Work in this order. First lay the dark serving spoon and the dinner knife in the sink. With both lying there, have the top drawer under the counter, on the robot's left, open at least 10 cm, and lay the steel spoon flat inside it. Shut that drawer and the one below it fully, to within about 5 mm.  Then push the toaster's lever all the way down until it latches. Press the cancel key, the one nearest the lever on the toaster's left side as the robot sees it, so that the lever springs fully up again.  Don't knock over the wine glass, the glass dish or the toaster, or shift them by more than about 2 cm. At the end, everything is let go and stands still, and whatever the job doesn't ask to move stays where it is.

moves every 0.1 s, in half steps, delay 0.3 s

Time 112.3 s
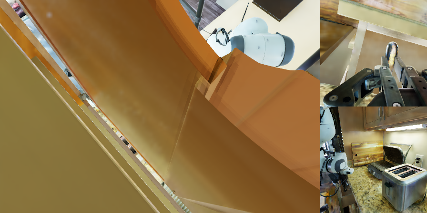C569 R587820308501600499585498447017e579659365

R496540499491500506490
R496544499491500506490
R495548497493500506490
R497556495496498507490
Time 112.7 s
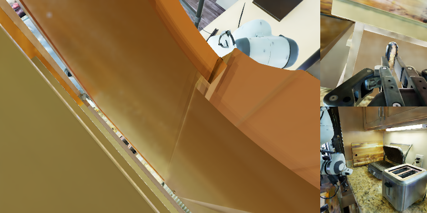C569 R587822307499600494585498447017e583660363

R496562491498498509490
R498570484500498508490
R502576481502498508490
R498568484501498506490
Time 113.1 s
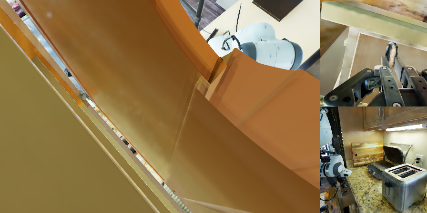C569 R589825307496600492585499447017e588663361

R496566484503498505490
R493564487505498505490
R493560487505498505490
R491554490505498505490
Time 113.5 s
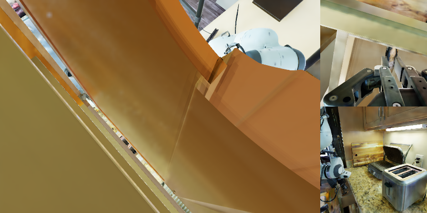C569 R591831305494600493585501448017e592668357

R492550494507498504490
R493548496509498504490
R493548498509498504490
R493548498509498504490
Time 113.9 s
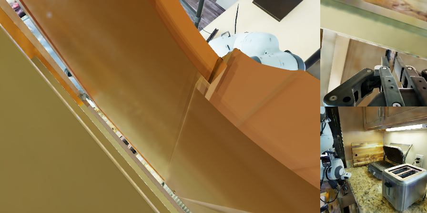C569 R591835303493600494586502448017e594671353

R493550498509498502490
R492546500507500502490
R490540500507500502490e507534478
R486536503
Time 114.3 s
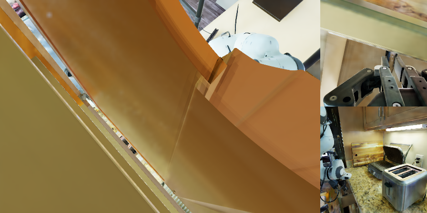C569 R592837302492600496586505449017e594673352

R487532505
R489532507
R489532507
R491528506
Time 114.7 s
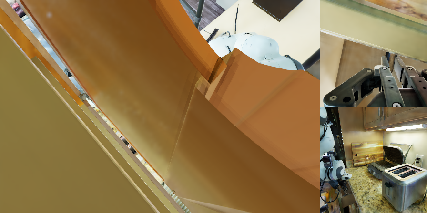C569 R592839301492600497586506449017e595675351

R492520502
R496510499
hold
hold
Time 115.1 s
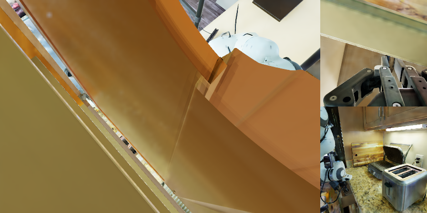C569 R591842302491600499585507449017e595677349

hold
R499496502
R499496502
R499496502
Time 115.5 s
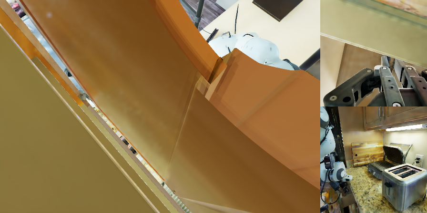C569 R591843301491600499586507449017e595678349

R499496502
R499496502
R499496502
R499496502
R499496502500500500516
R499496502500500500516
R500496502500500500516
R500496502500500500508
R500496502
R500496502
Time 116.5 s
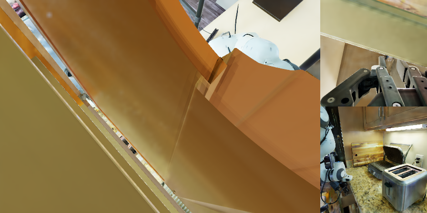C569 R591843301491600499586507449029e595678349

R500498502
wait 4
R502486501495502497500
R505474503492504494500
R507462504487506491500
R507454504485508487500
R508450506484508485500
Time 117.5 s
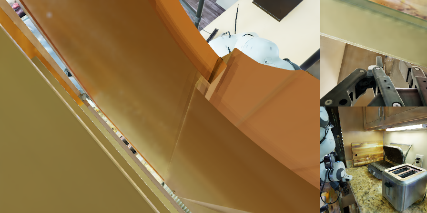C569 R591842302491600499586507449033e595677349

R508446508484508483500
R507440511484508483500
R505434513482506484500
R502432516484504483500
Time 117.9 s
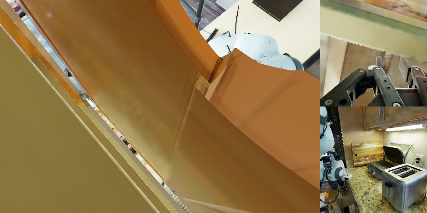C569 R592837303495600494585501447033e592673352

R498432519484502485500
R493436520486498487500
R491440521487496489500
R485436522489492490500
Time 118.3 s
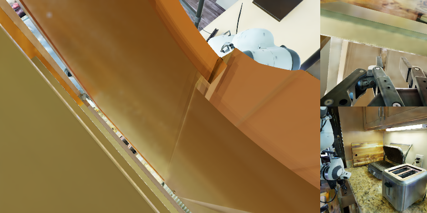C569 R592828305501599487583492444033e586666357

R479428524490488494500
R465414525494480501500
R453400526500472508500
R448400525506470515500
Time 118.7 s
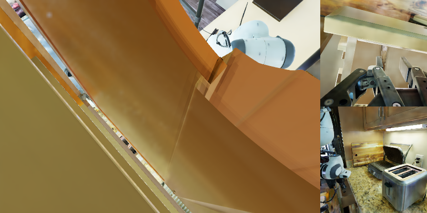C569 R590821309506599484583486446033e579660364

R443404520507468519500
R448420513507472521500
R457434509505476519500
R474454502503486512500
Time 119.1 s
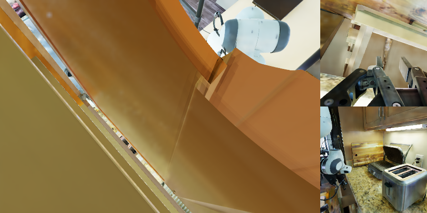C569 R585809313506599486590489457033e574652377

R487472497499492506500
R492482492
R495490489
R495492487
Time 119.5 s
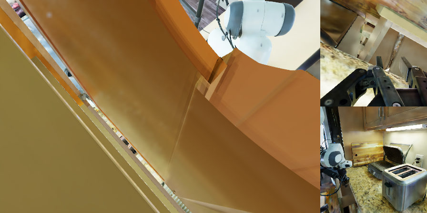C569 R579801316499600490595498468033e577646388

R496492484
R496492484
R499492486
R501494487
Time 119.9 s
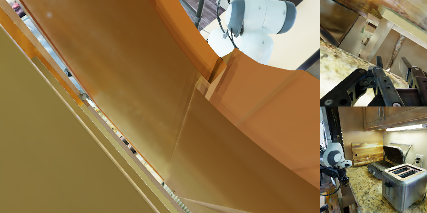C569 R579800317498600490595499469033e578646390

R501496489
R501500494
hold
hold
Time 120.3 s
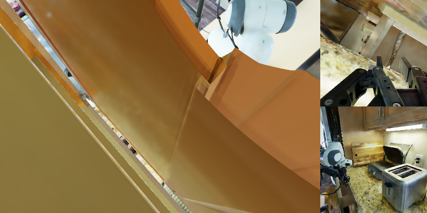C569 R578799315498599489595499469033e578645390

hold
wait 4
R505494513504496507468
R509486527506490515468
R523476544509482527471
